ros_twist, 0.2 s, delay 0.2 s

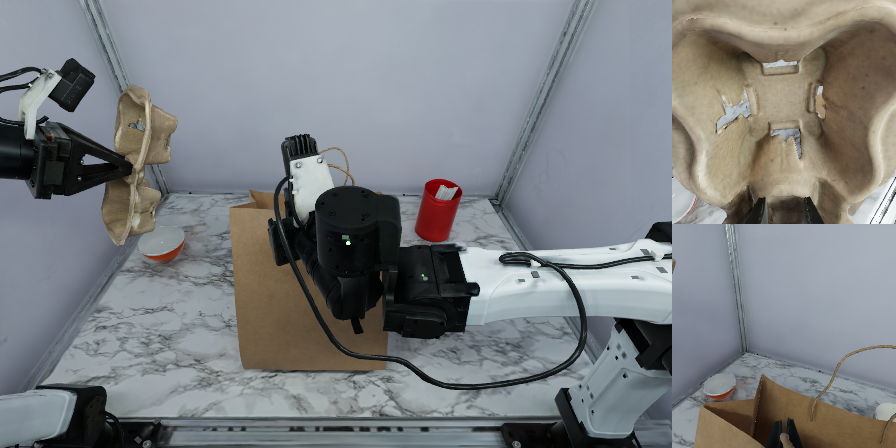R 186 65 393, 90 44 0, 44 -90 0, 3. L 201 289 429, 62 -61 -50, -70 -71 0, 21. Camera -176 7 647, 77 -1 -64, 0 -100 2

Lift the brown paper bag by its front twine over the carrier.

right_twist: {linear: {x: 0.000, y: 0.000, z: 0.000}, angular: {x: 0.00, y: 0.00, z: 0.00}}
right_gripper: {position: 0.000}
left_twist: {linear: {x: 0.000, y: 0.000, z: 0.000}, angular: {x: 0.00, y: 0.00, z: 0.00}}
left_gripper: {position: 0.000}
